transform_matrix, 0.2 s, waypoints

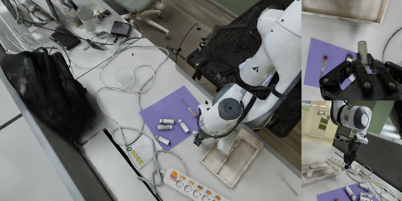R 509 40 118, 1 -7 -100, 98 21 0, 22. Camera 835 95 983, -29 -35 -89, -75 66 -1
matrix: -0.213 0.977 0.014 0.509 0.975 0.213 -0.069 0.040 -0.070 -0.001 -0.998 0.118; gripper: 0.022

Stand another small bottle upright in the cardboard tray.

matrix: -0.220 0.972 0.083 0.509 0.953 0.232 -0.197 0.074 -0.211 0.035 -0.977 0.124; gripper: 0.000
